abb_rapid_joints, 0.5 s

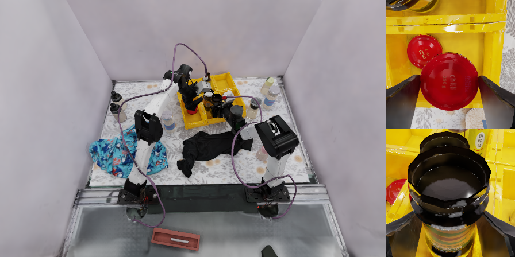R joints 24 108 45 58 -1 2, 458 -92 117, 90 43 -10, 43 -90 -2, 57. L joints -26 139 141 -71 25 49, 458 36 131, 13 -52 -84, -98 -20 -2, 65. Camera -188 19 949, 51 2 -86, -1 -100 -3
T_ROB_R: MoveAbsJ [24.3,108.4,44.8,57.7,-1.0,1.6], vmax, fine, tool0;
T_ROB_R: g_MoveTo 57.3;
T_ROB_L: MoveAbsJ [-25.7,139.2,141.4,-70.7,24.9,48.8], vmax, fine, tool0;
T_ROB_L: g_MoveTo 65.1;

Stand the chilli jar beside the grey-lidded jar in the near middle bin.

T_ROB_R: MoveAbsJ [24.4,111.9,43.6,62.4,-1.3,0.7], vmax, fine, tool0;
T_ROB_R: g_MoveTo 21.7;
T_ROB_L: MoveAbsJ [-26.5,139.2,139.8,-71.6,22.7,52.4], vmax, fine, tool0;
T_ROB_L: g_MoveTo 24.5;
